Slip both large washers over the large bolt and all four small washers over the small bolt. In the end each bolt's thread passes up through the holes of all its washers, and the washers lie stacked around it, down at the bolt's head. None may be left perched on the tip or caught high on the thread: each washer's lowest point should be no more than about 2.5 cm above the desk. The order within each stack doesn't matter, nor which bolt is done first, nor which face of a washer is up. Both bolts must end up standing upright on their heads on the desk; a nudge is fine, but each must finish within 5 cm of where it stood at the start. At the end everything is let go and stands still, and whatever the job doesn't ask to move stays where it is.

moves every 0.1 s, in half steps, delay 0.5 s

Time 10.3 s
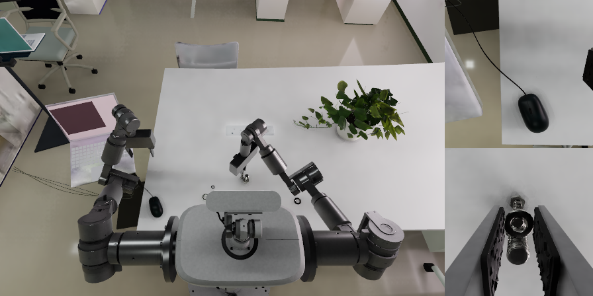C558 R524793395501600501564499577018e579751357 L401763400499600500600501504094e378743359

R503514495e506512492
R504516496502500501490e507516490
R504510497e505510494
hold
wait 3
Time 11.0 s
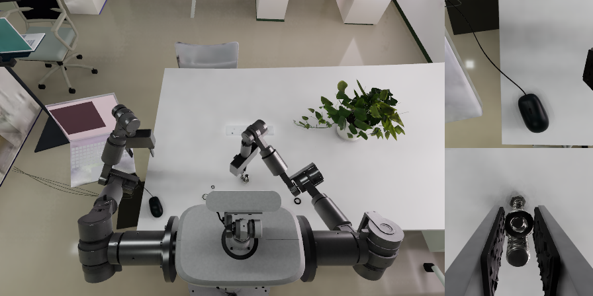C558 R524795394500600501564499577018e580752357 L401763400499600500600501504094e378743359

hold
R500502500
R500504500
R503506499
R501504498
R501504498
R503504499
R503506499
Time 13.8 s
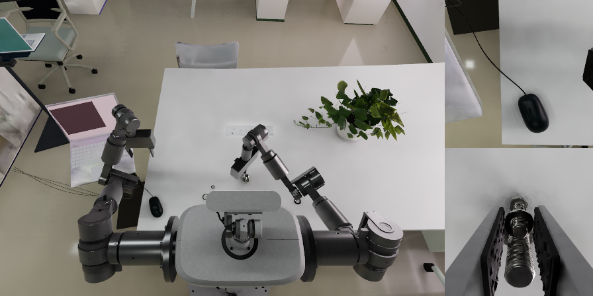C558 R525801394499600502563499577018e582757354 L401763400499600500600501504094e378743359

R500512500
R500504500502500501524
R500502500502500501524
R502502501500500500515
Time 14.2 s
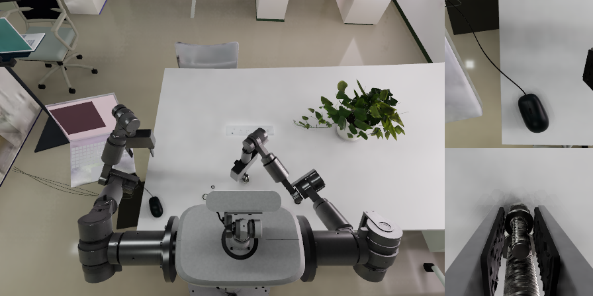C558 R525806394499600503563498577018e583759352 L401763400499600500600501504094e378743359

hold
hold
hold
R500476500
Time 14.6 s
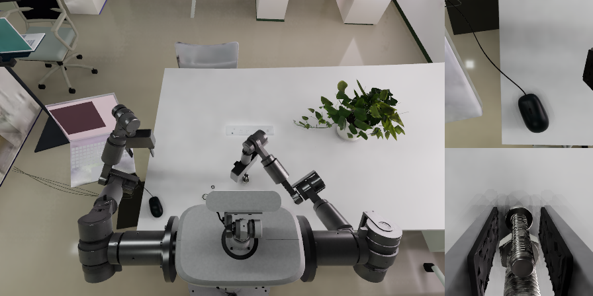C558 R525808394499600503563498577033e584760351 L401763400499600500600501504094e378743359

R500450500
R499440502
R500442500
R496446487
R489450472
R490466475
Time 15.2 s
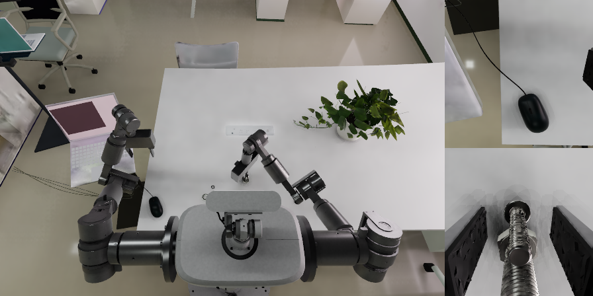C558 R526806394499600504563498577041e584759352 L401763400499600500600501504094e378743359

R494480481
R494486481
R492486480
R496492489
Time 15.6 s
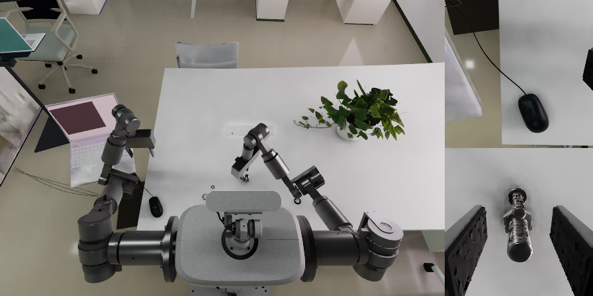C558 R525794392500600504564497577041e581755355 L401763400499600500600501504094e378743359

hold
hold
hold
R489514481501492498500e496508491
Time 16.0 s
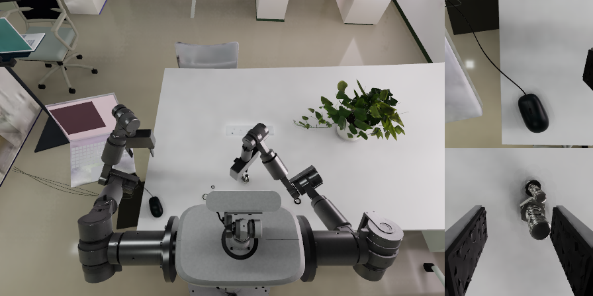C558 R524789388499600504563497577041e579754355 L401763400499600500600501504094e378743359

R469544428500470496500e489530465
R446574363498444495500e481552436
R433588314496428496500e475564416
R435582292495424497500e474560410
R451562309496432500500e480548420
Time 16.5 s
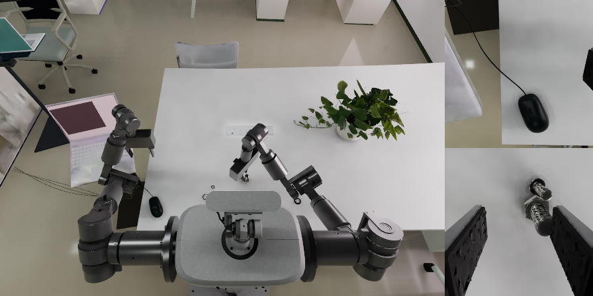C558 R523789386499600504563497578041e578755353 L401763400499600500600501504094e378743359

R471536371495456502500e489530447
R489512447497482501500e496512478
R498502490
hold
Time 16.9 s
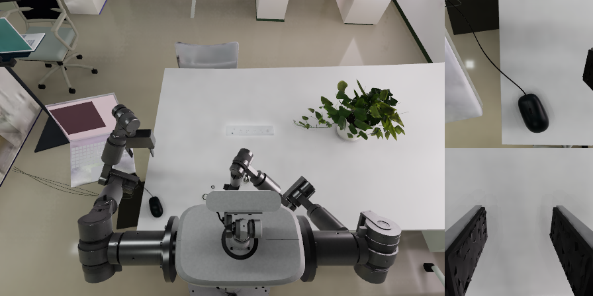C558 R512804357501600503526497597041e575764342 L401763400499600500600501504094e378743359

hold
hold
R502502501
R502504501
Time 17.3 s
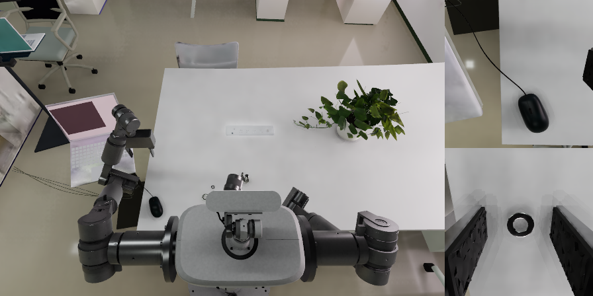C558 R507810334500600500499500600041e572770332 L401763400499600500600501504094e378743359

R504504502
R504504502
R504504502
R504504502
R504504502
hold
R503502499
R503502499
R502504501
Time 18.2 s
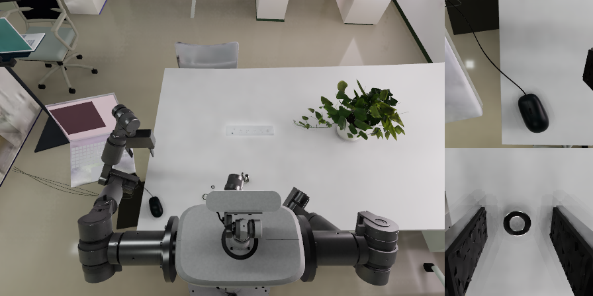C558 R507811335500600500499500600041e573770332 L401763400499600500600501504094e378743359

R502504501
R503504499
R503504499
R502506501
